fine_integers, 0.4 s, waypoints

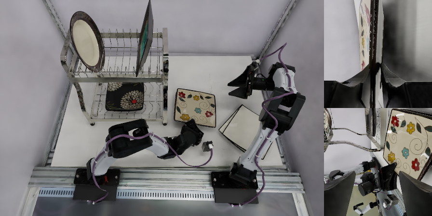R 381 -298 196, 31 90 -30, 1 -32 -95, 74. L 262 -133 61, 72 -60 -35, -35 12 -93, 15. Camera -176 8 968, 50 2 -87, 2 -100 0
38079,-29764,19572,-18798,2056,-3122,7448,26152,-13273,6067,-11031,19954,-14765,1510

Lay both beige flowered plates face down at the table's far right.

38079,-29764,19572,-18798,2056,-3122,7496,26239,-13877,9489,-10552,19354,-15451,0
